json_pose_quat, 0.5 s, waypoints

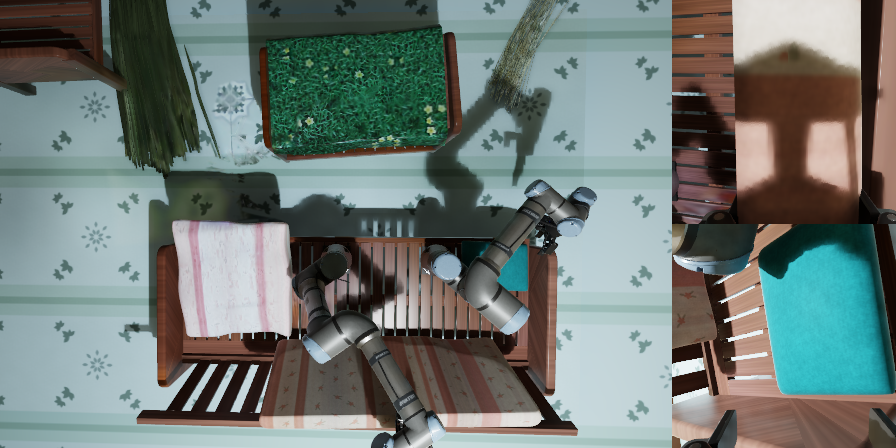R 91 -598 266, -63 15 -76, 74 -19 -65, 87. L -526 -6 469, 18 -1 -98, -98 -1 -18, 69. Camera 219 167 1898, -2 4 -100, 0 -100 -4
{"right": {"position": [0.091, -0.598, 0.266], "rotation": [0.269, -0.740, -0.578, 0.214], "gripper": 0.087}, "left": {"position": [-0.526, -0.006, 0.469], "rotation": [0.063, -0.707, 0.701, -0.068], "gripper": 0.069}}

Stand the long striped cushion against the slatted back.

{"right": {"gripper": 0.088}, "left": {"position": [-0.524, -0.005, 0.466], "gripper": 0.030}}
